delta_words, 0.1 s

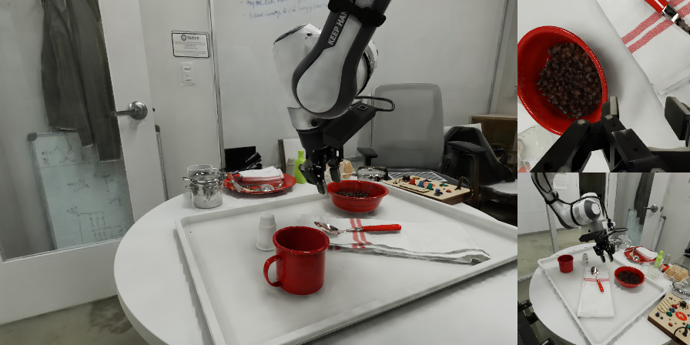R 160 205 649, 30 92 25, -70 39 -59, 45. Camera 311, -1 26 97, 100 3 0

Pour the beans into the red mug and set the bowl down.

R right 9 up 7 away 17 tipaway 3 cw 1 tipright 4 open 1
